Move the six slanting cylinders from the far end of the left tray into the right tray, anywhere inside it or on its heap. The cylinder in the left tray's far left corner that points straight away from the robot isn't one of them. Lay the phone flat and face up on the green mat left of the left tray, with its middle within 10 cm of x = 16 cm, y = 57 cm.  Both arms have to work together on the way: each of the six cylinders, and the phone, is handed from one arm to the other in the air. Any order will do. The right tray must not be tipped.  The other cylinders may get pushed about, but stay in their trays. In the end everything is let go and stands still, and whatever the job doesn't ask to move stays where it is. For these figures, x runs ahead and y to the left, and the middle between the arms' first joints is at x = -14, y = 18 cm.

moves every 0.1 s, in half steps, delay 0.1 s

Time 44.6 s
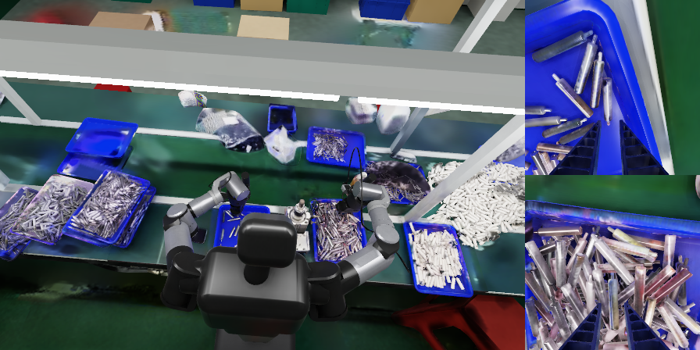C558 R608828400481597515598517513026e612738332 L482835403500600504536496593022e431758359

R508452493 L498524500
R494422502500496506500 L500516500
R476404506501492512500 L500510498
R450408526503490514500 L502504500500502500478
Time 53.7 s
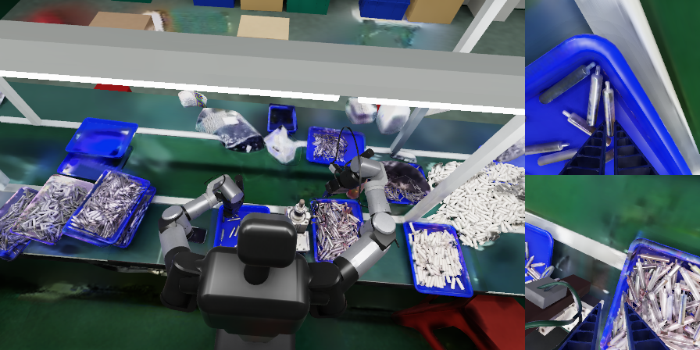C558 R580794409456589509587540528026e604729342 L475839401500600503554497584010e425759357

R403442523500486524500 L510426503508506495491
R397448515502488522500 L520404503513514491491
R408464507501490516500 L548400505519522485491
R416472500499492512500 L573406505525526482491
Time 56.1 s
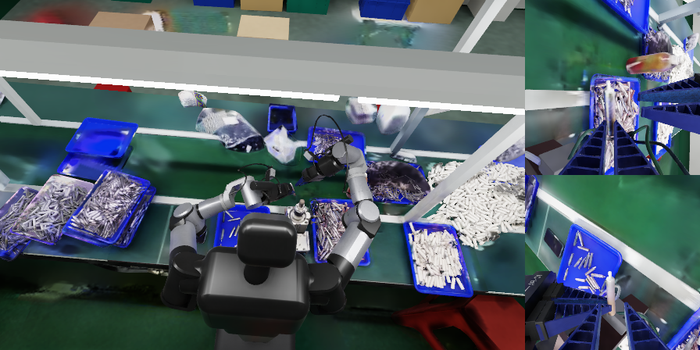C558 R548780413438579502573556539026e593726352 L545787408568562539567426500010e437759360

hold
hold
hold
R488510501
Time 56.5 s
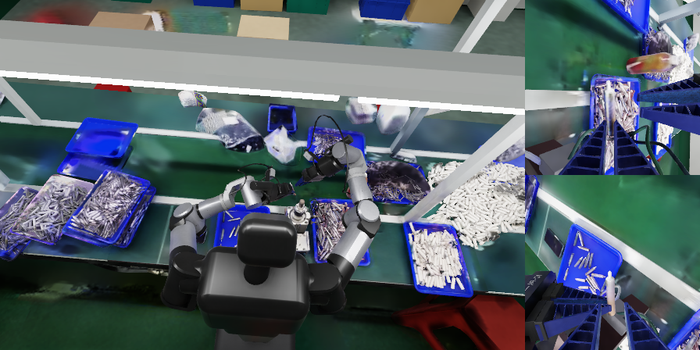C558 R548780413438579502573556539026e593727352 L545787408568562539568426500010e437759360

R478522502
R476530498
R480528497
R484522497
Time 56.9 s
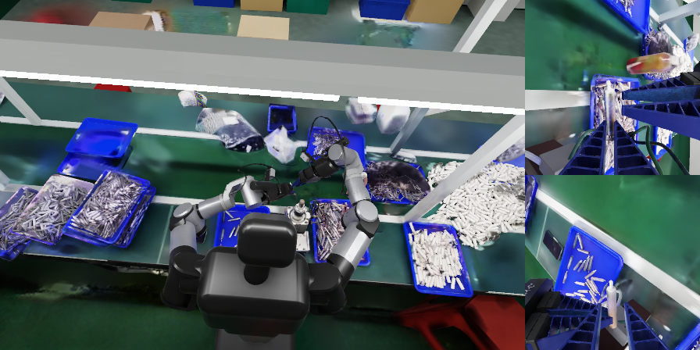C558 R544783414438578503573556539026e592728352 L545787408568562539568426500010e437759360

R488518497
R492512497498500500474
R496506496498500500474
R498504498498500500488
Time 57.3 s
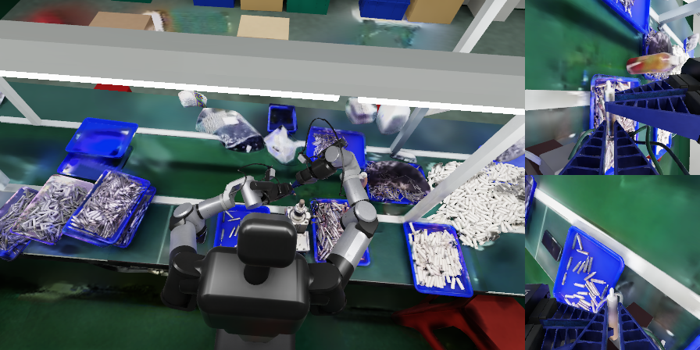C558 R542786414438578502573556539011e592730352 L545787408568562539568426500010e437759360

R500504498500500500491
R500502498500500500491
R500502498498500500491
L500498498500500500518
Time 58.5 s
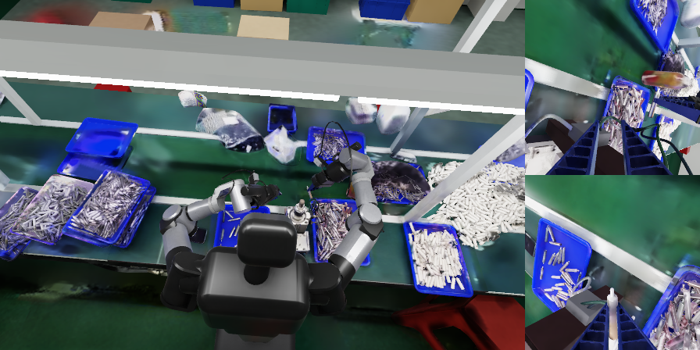C558 R565792412448585504581548533010e597729348 L527786403555571544566431529027e428759358

R587542456494514478491 L441532492478466506495e499522486
R576546442496512478491 L447530492476464504500
R569550433496512476491 L447530492476464506500
R561552425494510478491 L449528492478466506500
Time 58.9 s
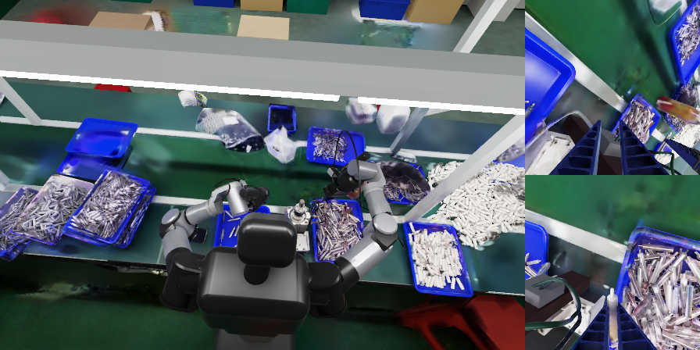C558 R583801402463593506591535522010e609728338 L514793401540581544557441557022e427762355

R557552424495510480491 L449528494478466506500
R553562428495510482491 L447528494478466506500
R547570434495508484491 L447528494476464506500e486484505
R531572456497506488491 L447530492476464506500e482478507
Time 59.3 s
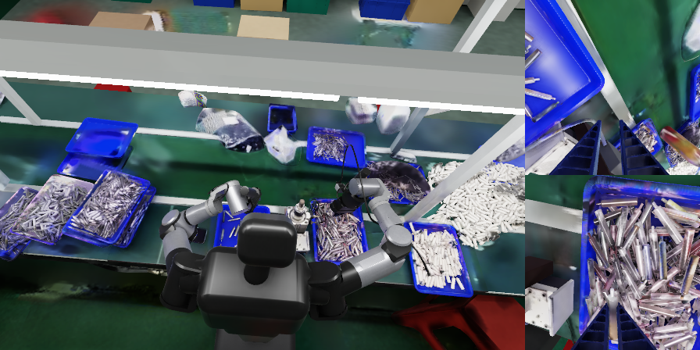C558 R596813388478597506597522513010e617727326 L503799400526589538541454579022e427763355

R514570477497504492491 L446530496478466508500
R503550490e498532500 L445532492476466506500
R502534496e498528500 L443532492476464506500e480482503
R500514502 L443538492476464506500e476476504
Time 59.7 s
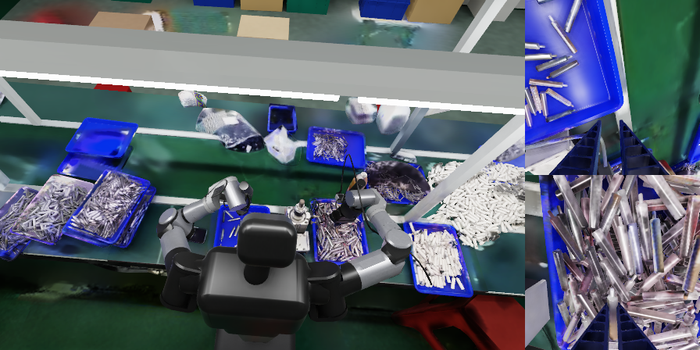C558 R599825383483598505598517511010e618730324 L492805398514595528519470593022e424761355

R500504504 L444540496478464508500
R500500504 L447554494476464506500
R500498504 L451566491474464506500
R500498504 L465572492478468506500e496496500
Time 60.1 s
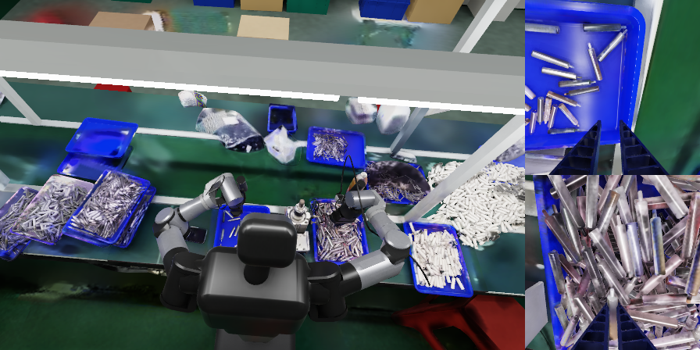C558 R599826383483598504598517511010e618732324 L481814397504599514494486599022e422759355

L477572494482474505500e500494504
L484556499490484505500
L496544498494494500500
L498524498
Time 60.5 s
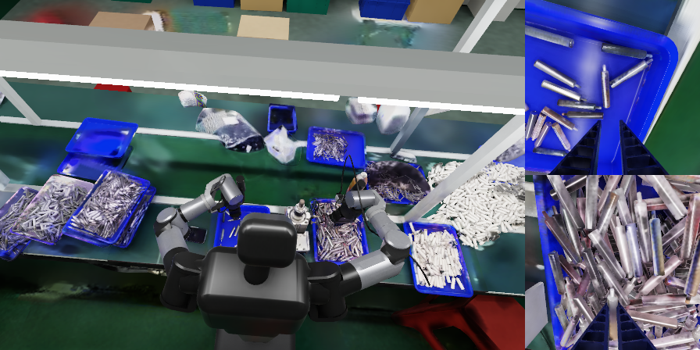C558 R599826383483598505598517510010e618732324 L478827397501600504479496598022e422760355

L496508496e496494502
hold
hold
hold
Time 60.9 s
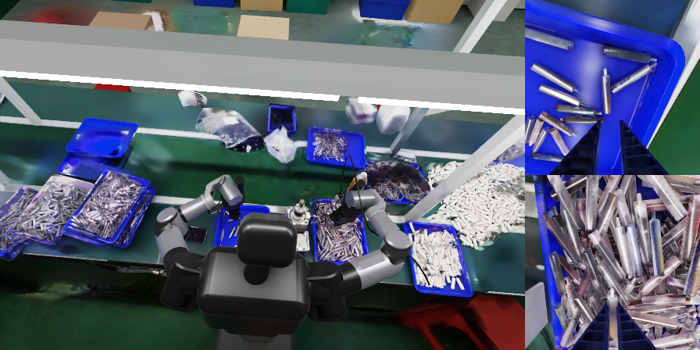C558 R599826383483598505598517511010e618732324 L477829397501600503479497598022e422760355

hold
R500500500500500500518 L502518498
R500498500500500500518 L502536496
R500498500500500500513 L498542494
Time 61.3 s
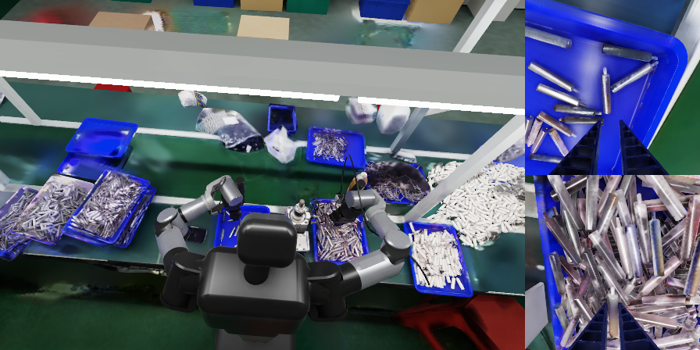C558 R599826383483598505598517511019e618732324 L478831397501600504479497598022e422760355

L496536496
R506476498 L498530498
R508452497 L498526498
R499424514502496506500 L498516500
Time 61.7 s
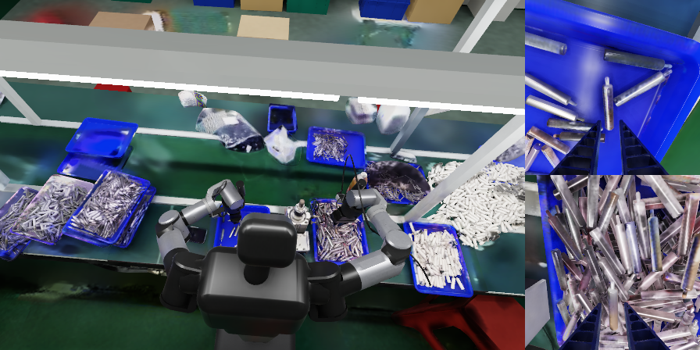C558 R599823383482598504598517510026e618730324 L478838396501600503479497598022e423763353

R486408525503492512500 L498510500
R470414550505492516500 L498506500500498502478
R453430566505492518500 L498504498500498502478
R441440570505490520500 L498502498500500500491
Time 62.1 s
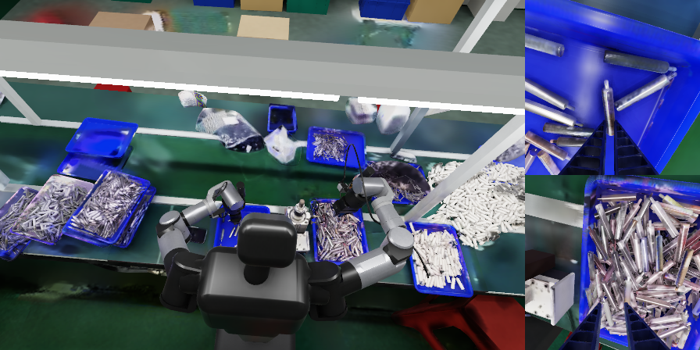C558 R595806390473596505595526517026e616726327 L478839396501600503478497598010e423764353

R443440572506488522500 L498502500500500500491
R439442571506488524500 L498482500500500500491
R437444569506490524500 L498462500
R428448559506490524500 L508428503508512497491
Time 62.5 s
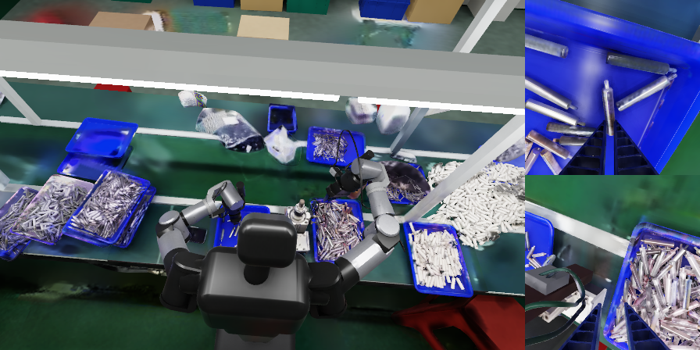C558 R581794404457590505587540527026e607727340 L477837396500600503478497598010e422763353

R419448550504490522500 L516408505516524497491e473456516
R410456535503490520500 L535410508522534494491e481456517
R402460525503490520500 L547424509524538494491
R415472510503492514500 L557440506524538494491
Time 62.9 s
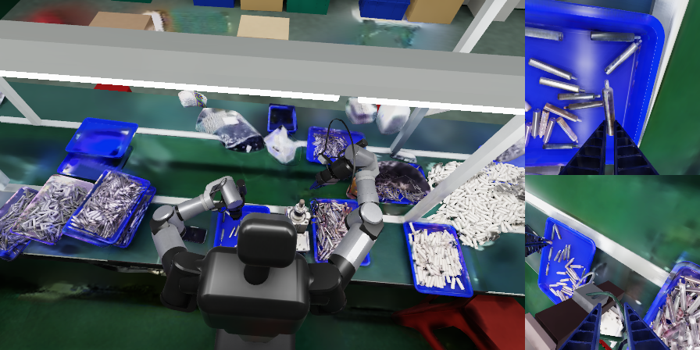C558 R563784413443582503577553535026e595727350 L482820397505599514496486599010e419756356

R424478503503494510500 L559450510526538494491
R446488500502496504500 L559458508526538494491
R462494499 L559460506526538494491
R482498499 L557462506524538494491
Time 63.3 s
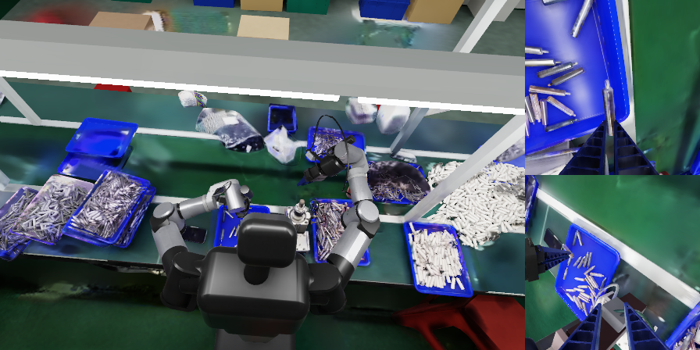C558 R549780414438579502573556539026e592727352 L494810399515594529522468592010e420753358

L555464506524538494491
L555464506524538494491
L555464506524538494491
L553464506526538494491
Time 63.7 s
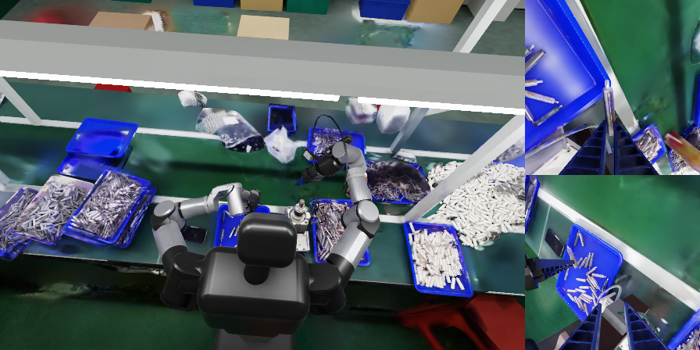C558 R547779414438579502573556539026e592727352 L506803400529587539545451575010e420751359

L553464506524536494491
L555464506524536494491
L557462508526538494491
L557462506524538494491
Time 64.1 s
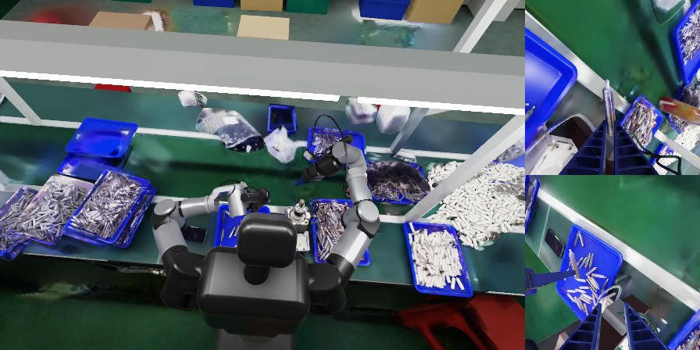C558 R548779414438579502573556539026e592727352 L517795402544578544560437549010e421750360

L559460508524536494491e516504505
L567462511524534494491e529506508
L575462515522534494491
Re502488500 L574478521520530497491
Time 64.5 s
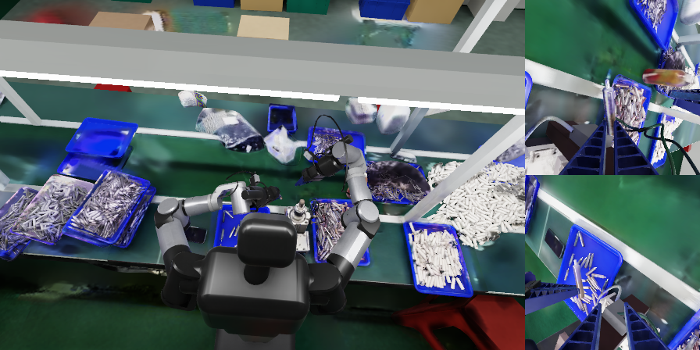C558 R548780414438579502573556539026e592727352 L531787403560568543568429519010e425750361

Re502488498 L572494525518526497491
R504500500 L550514520508514497491
L530520520502504498491e530518500
L513514511
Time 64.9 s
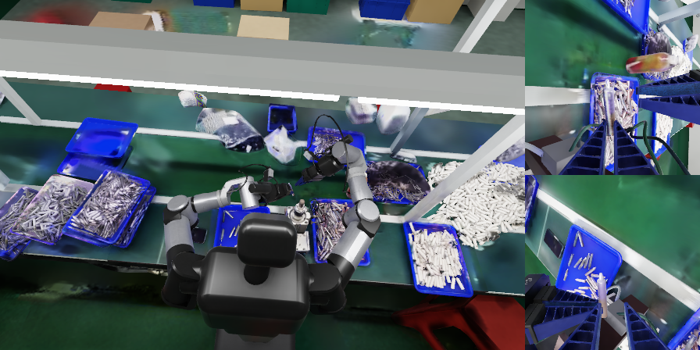C558 R548780414438579502573556539026e592726352 L544786407568562539567426501010e433750363

L502502506
L500498504
hold
hold
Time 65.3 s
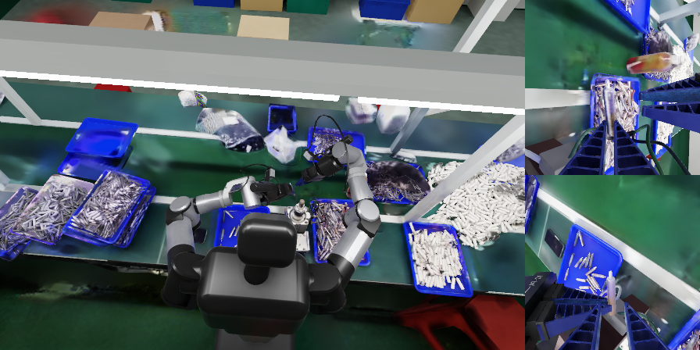C558 R548780413438579502573556539026e593726352 L545787408568562539567426501010e434751363

hold
R490514501
R480526501
R476534498
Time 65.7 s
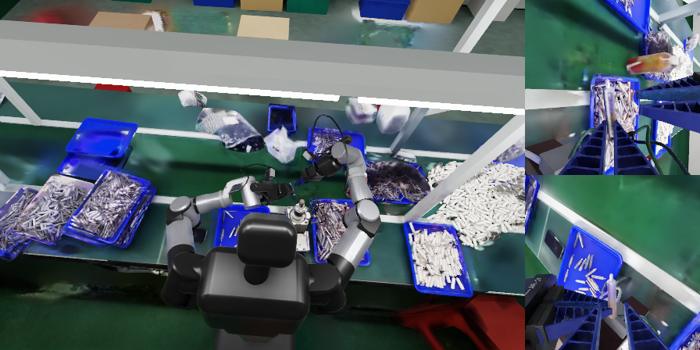C558 R546781414438578503573556539026e593726352 L545787408568562539567426501010e434751363

R478530498
R484524497
R490518499
R494512498498500500474
